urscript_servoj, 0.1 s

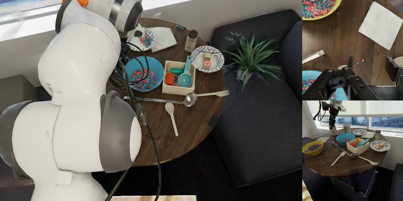R joints 17 14 -21 -102 24 93 12, 535 64 155, -32 36 -88, 44 87 20, 56. Camera 51 -113 861, 45 1 -89, 1 -100 0
servoj([0.2884, 0.2521, -0.3740, -1.7725, 0.4225, 1.6307, 0.2057])
rq_move(93)

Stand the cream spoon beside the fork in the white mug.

servoj([0.2881, 0.1057, -0.3964, -1.9720, 0.3652, 1.7719, 0.0995])
